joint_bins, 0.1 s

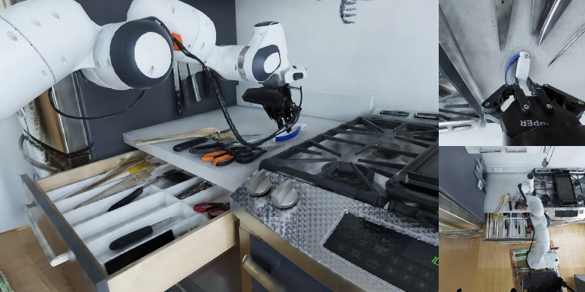R joints 2 61 0 -46 3 129 3, 880 30 32, 33 3 -94, 5 100 5, 27. Camera 48 -498 321, 66 67 -33, 69 -72 -7

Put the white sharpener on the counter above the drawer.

128 129 128 128 128 128 128 0
